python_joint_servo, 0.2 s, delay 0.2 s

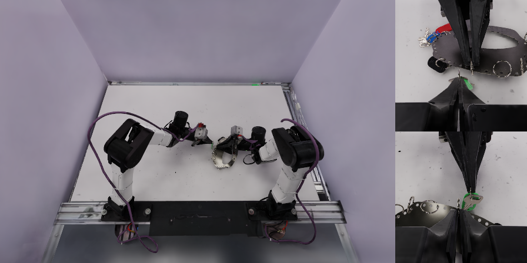R joints 9 110 27 60 -70 -20, 288 -98 52, 15 98 -13, 99 -15 -1, 2. L joints -33 118 58 30 61 37, 309 -56 63, -12 -96 -26, -97 17 -17, 2. Camera -110 11 854, 52 -1 -86, -1 -100 0
right.servo_j([0.165, 1.916, 0.471, 1.055, -1.225, -0.356])
right.gripper.move(0.002)
left.servo_j([-0.571, 2.058, 1.014, 0.520, 1.059, 0.642])
left.gripper.move(0.002)

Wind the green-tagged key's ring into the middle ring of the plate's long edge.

right.gripper.move(0.000)
left.servo_j([-0.570, 2.061, 1.008, 0.479, 1.046, 0.637])
left.gripper.move(0.000)
